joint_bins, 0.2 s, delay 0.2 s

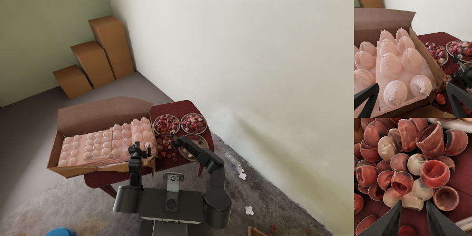R joints -52 11 68 -63 -64 -1 58, 521 39 25, 16 44 -88, 69 -69 -22, 36. L joints 7 -8 7 142 9 3 -80, 364 247 284, 93 2 -36, 3 -100 1, 99. Camera -110 -20 1204, 63 4 -78, 7 -100 1

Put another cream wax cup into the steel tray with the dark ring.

128 128 128 128 128 128 128 60 128 128 128 128 128 128 128 253
